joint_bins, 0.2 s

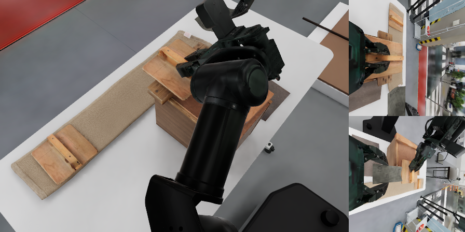R joints -70 -41 49 -77 -16 27 84, 568 -149 297, 2 67 -74, 100 2 5, 64. L joints -57 26 -59 -110 106 28 89, 546 23 251, 74 0 -67, 2 -100 2, 19. Camera 234 389 780, 36 -38 -85, -73 -68 0

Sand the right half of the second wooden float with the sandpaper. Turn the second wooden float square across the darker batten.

128 128 128 127 128 128 128 143 128 128 128 128 128 128 129 103
